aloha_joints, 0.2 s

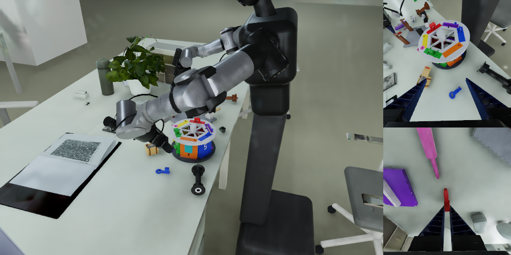R joints -54 -43 50 -50 -60 51 111, 527 -321 23, 26 -1 -96, 5 100 0, 14. L joints -54 66 -67 -55 136 81 -131, 331 273 133, -25 -68 -69, -84 50 -19, 102. Camera -52 1177 834, 25 -80 -54, -96 -29 0
[-0.935, 1.161, -1.174, -0.967, 2.372, 1.419, -2.294, 0.99, -0.936, -0.745, 0.871, -0.879, -1.043, 0.894, 1.941, 0.13]

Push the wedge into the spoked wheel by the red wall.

[-0.935, 1.161, -1.174, -0.967, 2.372, 1.419, -2.294, 1.00, -0.940, -0.757, 0.873, -0.896, -1.047, 0.916, 1.947, 0.00]
